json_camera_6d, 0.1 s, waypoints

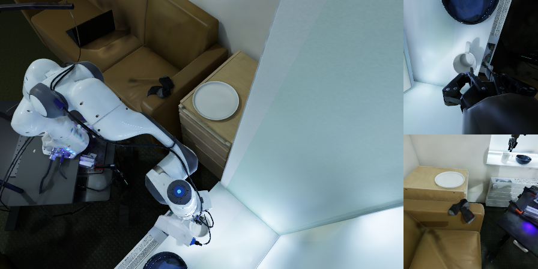R -47 323 1015, 4 48 88, -84 -45 29, 38. Camera 1434, 0 -46 -89
{"arm": {"position": [-0.047, 0.323, 1.015], "rotation": [-0.536, 0.751, -0.385, -0.843, -0.453, 0.290], "gripper": 0.038}}

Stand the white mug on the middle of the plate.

{"arm": {"position": [-0.047, 0.326, 1.015], "rotation": [-0.542, 0.745, -0.389, -0.840, -0.457, 0.294], "gripper": 0.037}}
